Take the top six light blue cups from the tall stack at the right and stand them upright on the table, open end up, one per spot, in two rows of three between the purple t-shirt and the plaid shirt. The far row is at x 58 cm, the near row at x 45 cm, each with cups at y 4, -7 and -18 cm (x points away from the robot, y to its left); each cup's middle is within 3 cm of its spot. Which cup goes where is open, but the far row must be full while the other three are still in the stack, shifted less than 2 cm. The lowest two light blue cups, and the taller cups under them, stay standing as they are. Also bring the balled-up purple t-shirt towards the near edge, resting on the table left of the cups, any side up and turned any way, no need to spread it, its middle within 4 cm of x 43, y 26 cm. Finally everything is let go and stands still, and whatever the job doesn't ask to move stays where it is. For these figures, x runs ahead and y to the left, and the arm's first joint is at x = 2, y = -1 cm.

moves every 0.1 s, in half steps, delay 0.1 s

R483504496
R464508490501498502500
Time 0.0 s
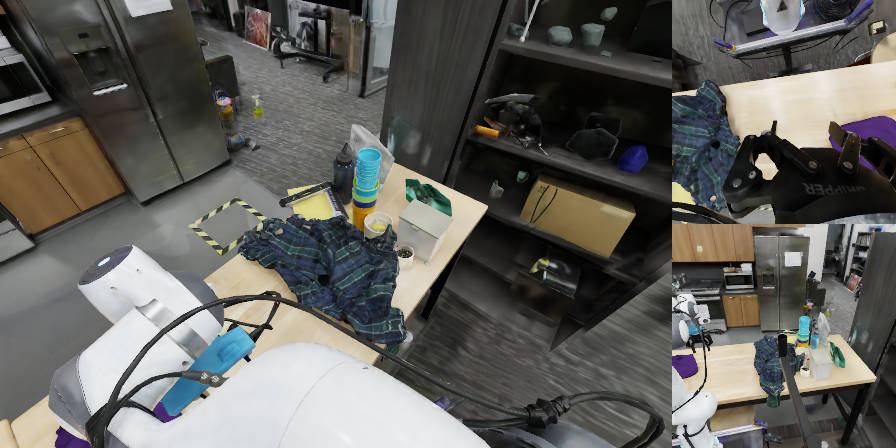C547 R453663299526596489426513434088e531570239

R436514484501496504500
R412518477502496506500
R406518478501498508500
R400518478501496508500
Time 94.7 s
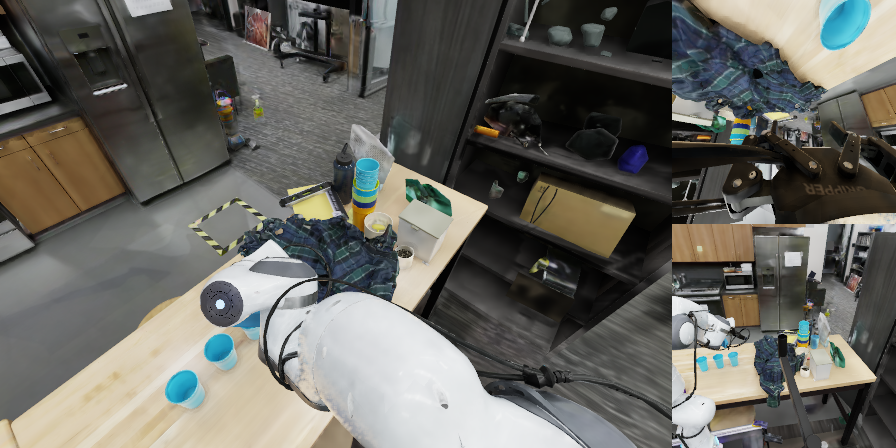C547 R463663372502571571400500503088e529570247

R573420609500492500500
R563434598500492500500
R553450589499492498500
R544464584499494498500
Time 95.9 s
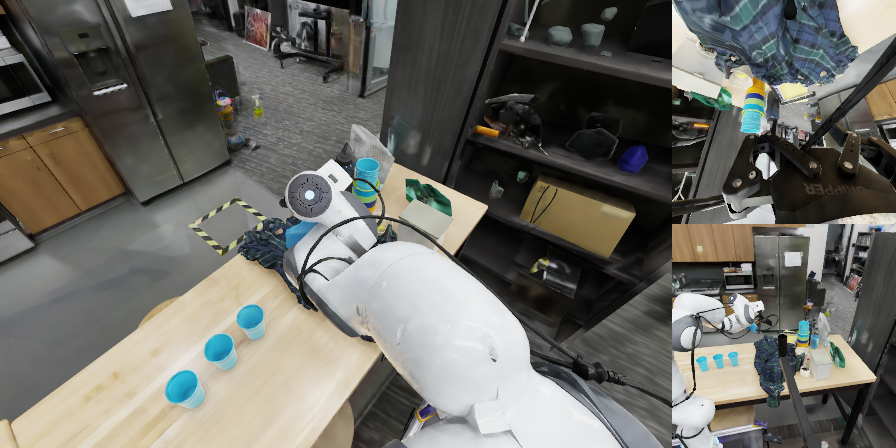C547 R491641403498571570400499499088e531572254

R536516583
R534518585
R536520589
R542518595
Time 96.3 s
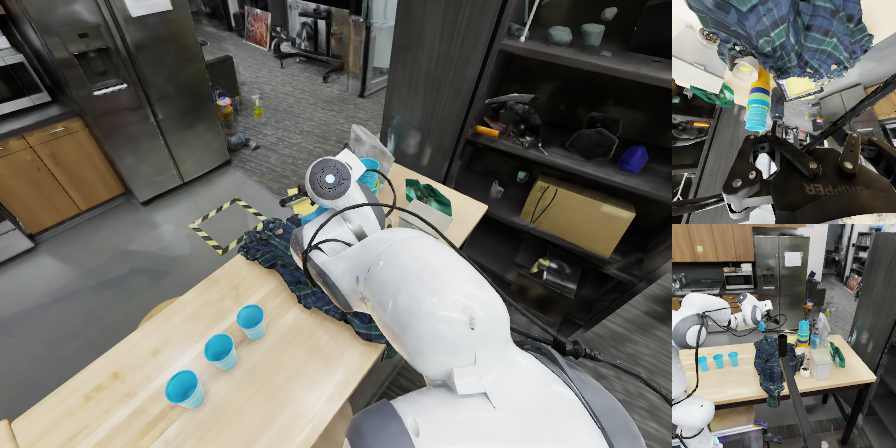C547 R498641412498571570400499499088e529573260

R536518585
R537520587
R536522591
R541522598
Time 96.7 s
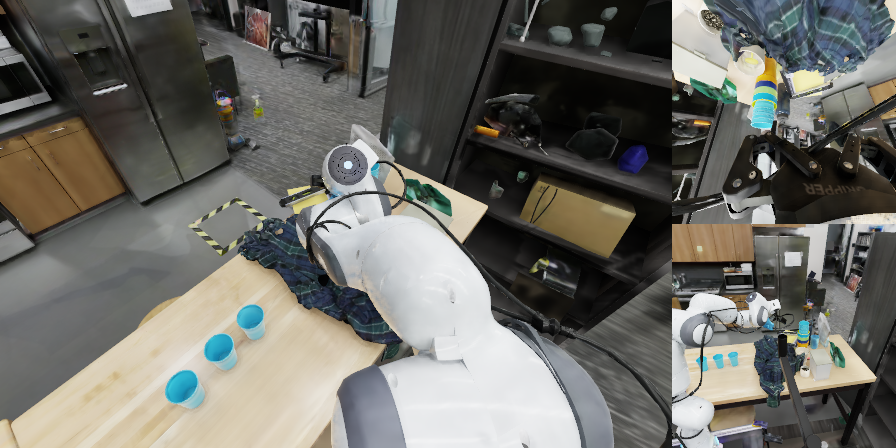C547 R506641422498571570400499499088e528576266

R532522584
R535524587
R536524589
R542524595
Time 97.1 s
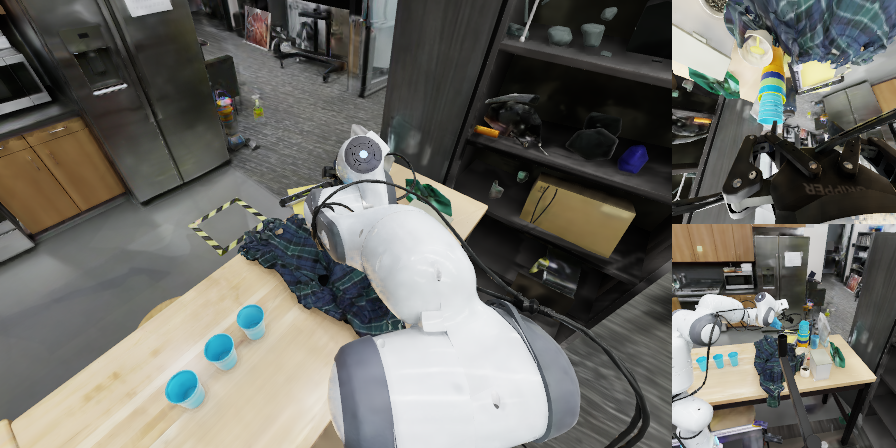C547 R513641431498570571400499499088e527579274

R536524583
R536526585
R533528582
R530526580
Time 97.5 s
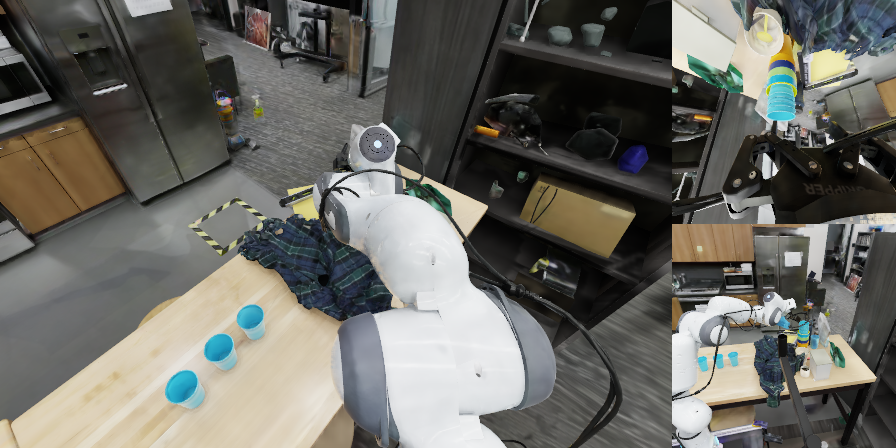C547 R521641441499570572400500499088e528583281

R528528575
R520528563
R514528555
R509528548
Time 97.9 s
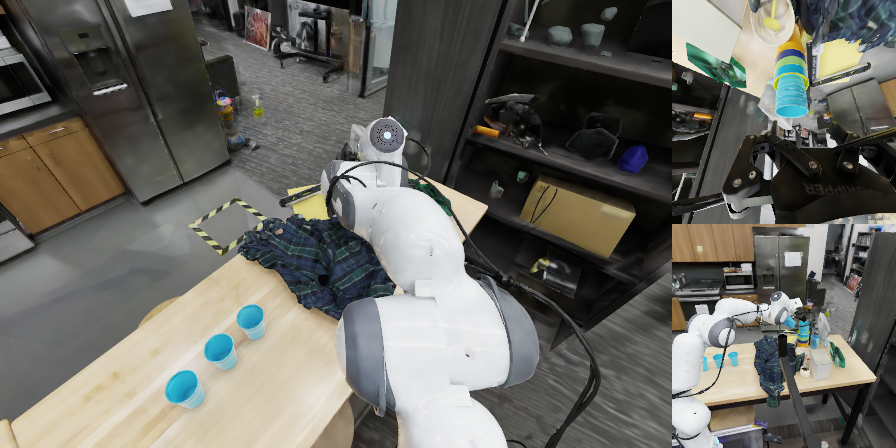C547 R526641449499570572400500499088e529588288

R507526542
R506526538
R507526536
R506528534
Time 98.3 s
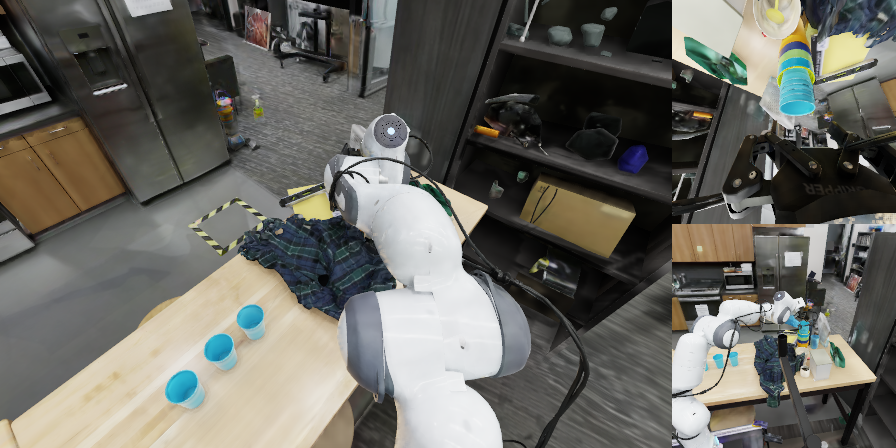C547 R529641452499570572400500499088e530591291

R506528532
R504530528
R500530523
R497530520
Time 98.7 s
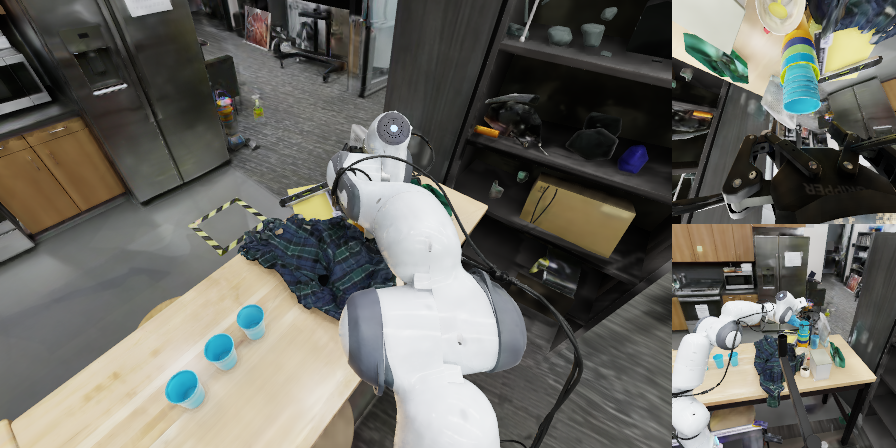C547 R530641455499570572400501499088e530592293

R494528517
R493528515
R494528513
R496528512
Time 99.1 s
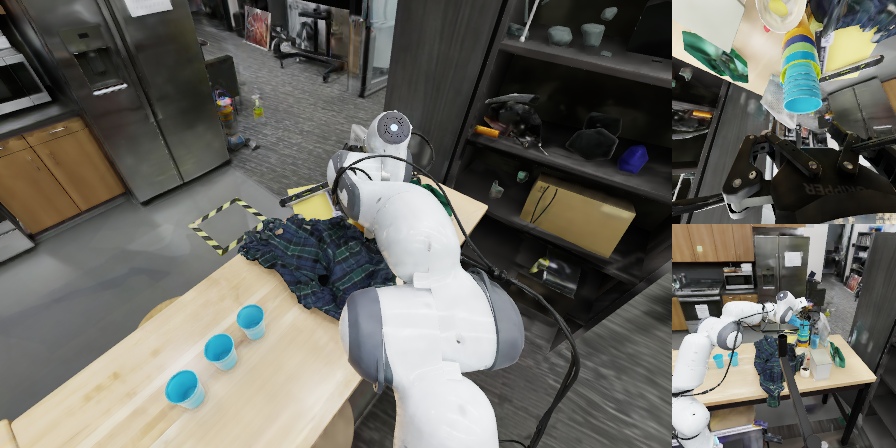C547 R530641456499570572400500498088e530593294

R498526511
R499518509
R498508507
hold
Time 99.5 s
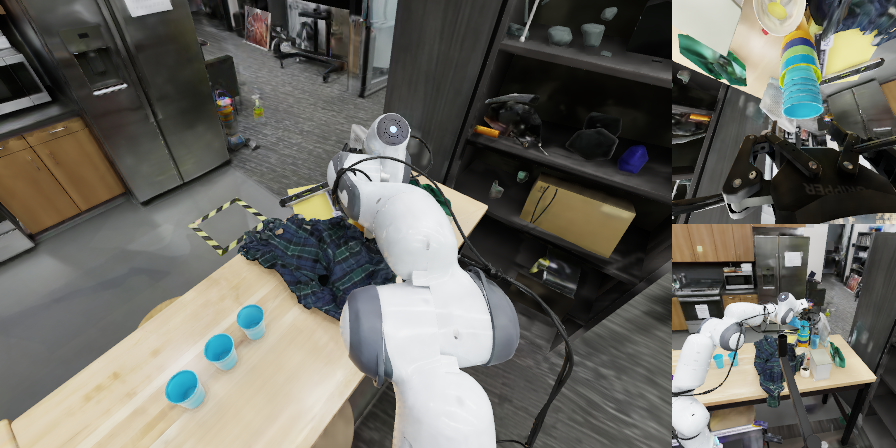C547 R530645457499571570400500498088e531595296

R497496499
R499494496
R500498496
R500500496
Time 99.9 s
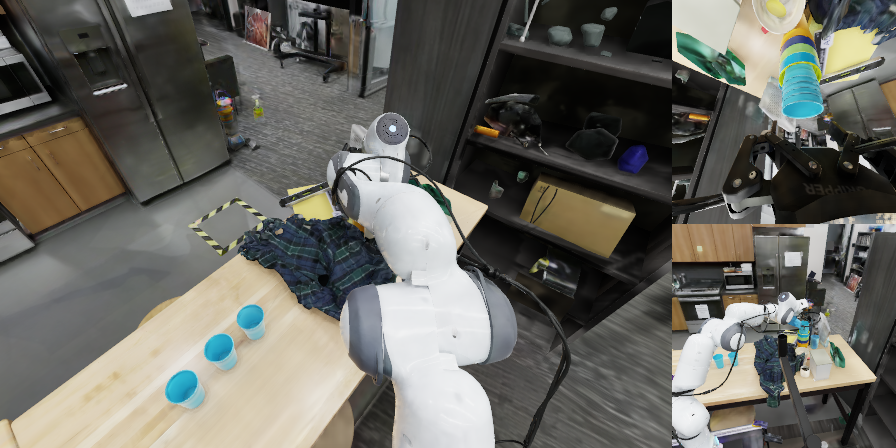C547 R530645458498571570400500498088e531596297

R500500494
R500500494
R500500494
R500500494
R500500494
R500500494
R500500494
R500500494
R500500494
R500500496
R500500496
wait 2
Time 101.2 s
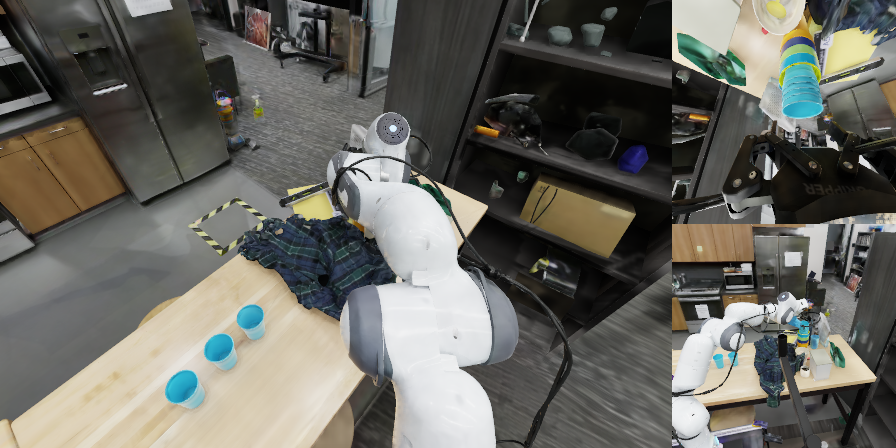C547 R530644457498571570400500498088e531595296

hold
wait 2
R500510504
R498520507
R498518507
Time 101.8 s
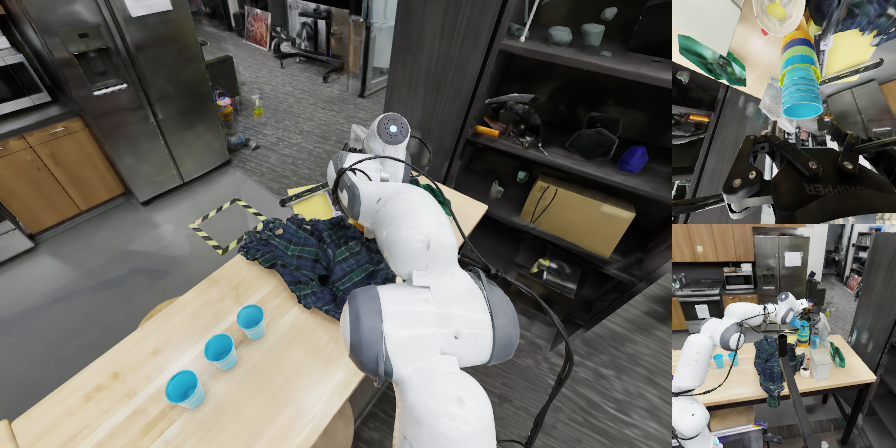C547 R530645457498571570400500498088e531595296

R497520510
R499520513
R497522516
R498518518
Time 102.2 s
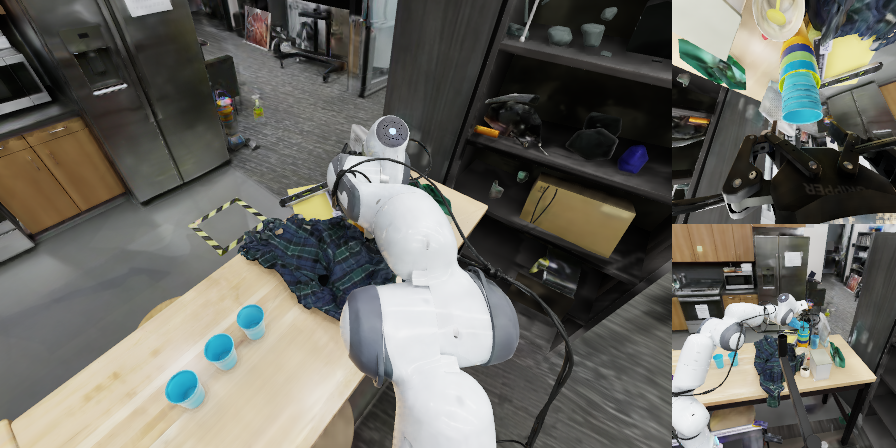C547 R530647456498573569400500498088e531595296

R499520520506498500500
R498520522506498500500
R498520522506498500500
R500516522
